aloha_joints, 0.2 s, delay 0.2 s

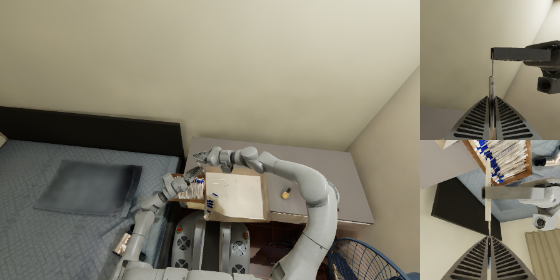R joints 42 -26 -146 -98 -65 -7 -22, 600 124 324, 29 81 -50, -92 37 7, 1. L joints 91 27 2 -96 -56 10 -45, 580 97 242, 66 -73 20, -71 -51 49, 9. Camera -45 3 1295, 62 4 -78, 9 -100 1
[1.583, 0.467, 0.038, -1.669, -0.970, 0.181, -0.783, 0.07, 0.731, -0.461, -2.552, -1.709, -1.128, -0.118, -0.389, 0.01]

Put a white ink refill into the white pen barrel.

[1.583, 0.467, 0.038, -1.669, -0.970, 0.181, -0.783, 0.03, 0.727, -0.469, -2.565, -1.722, -1.142, -0.138, -0.380, 0.00]
